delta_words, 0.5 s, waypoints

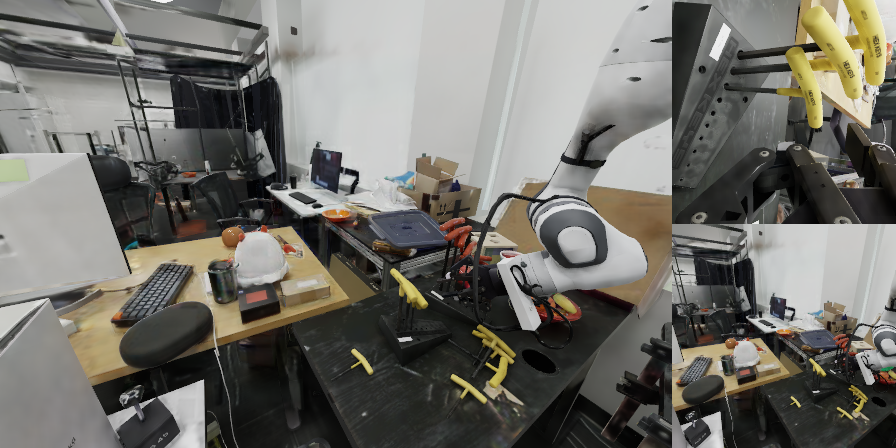R 287 383 539, -73 51 45, -33 -84 42, 34. Camera 569, 0 36 93, 100 -1 0

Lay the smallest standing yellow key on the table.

R left 48 down 42 away 35 tipaway 13 cw 7 tipleft 18 open 1
